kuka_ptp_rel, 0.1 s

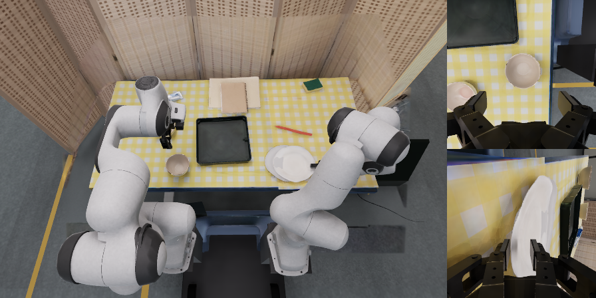R joints -27 33 -23 -131 55 101 55, 333 -410 35, 18 83 -52, 12 51 85, 25. L joints 0 -42 0 -153 -1 112 45, 332 248 321, 2 -1 -100, -100 0 -2, 85. Camera -198 3 1233, 46 3 -89, 2 -100 -2

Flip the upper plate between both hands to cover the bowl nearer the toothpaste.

R: PTP_REL {A1 0.05, A2 0.02, A3 -0.05, A4 -0.02, A5 0.06, A6 0.00, A7 -0.05}
R: GRIP(25.1)
